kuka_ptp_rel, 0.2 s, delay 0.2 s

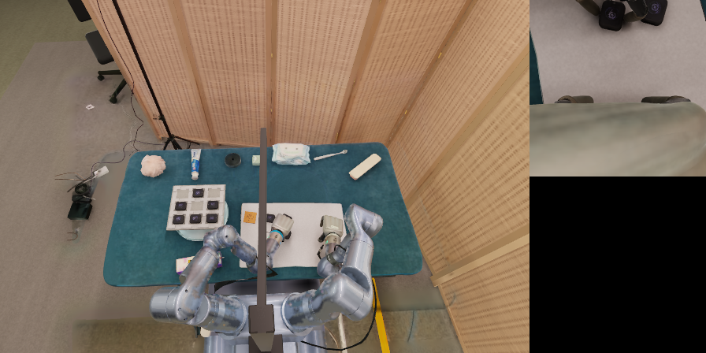R joints 63 -89 -15 -118 -5 100 -12, 337 -251 83, 12 46 -88, 97 -25 0, 55, tips -21 89 126, -35 132 145, -32 80 87, -47 77 77, -62 78 66. L joints -96 -123 -8 -67 -2 64 52, 365 -103 16, -7 -16 -98, 87 -49 2, 43, tips 0 88 124, 17 127 143, 24 77 98, 36 78 78, 52 78 69. Camera -129 -8 1287, 53 -1 -85, -3 -100 -1

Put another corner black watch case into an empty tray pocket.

R: GRIP(60.7)
R: SET_index({index_x 0.0, index_y 0.9, index_z 0.1})
L: PTP_REL {A1 0.01, A2 -0.29, A3 0.17, A4 0.52, A5 0.04, A6 -0.21, A7 -0.20}
L: GRIP(39.7)
